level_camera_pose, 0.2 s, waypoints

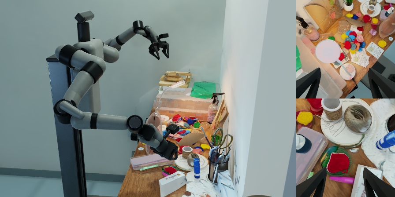R 100 686 1151, 46 76 47, 71 1 -70, 52. L 90 380 1763, 39 73 -56, -82 0 -57, 67. Camera 794, 0 34 94, 100 0 0
R525671538546576547571501430052 L522595691539573444418500443067

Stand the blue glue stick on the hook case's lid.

R533670530549573548570500428054
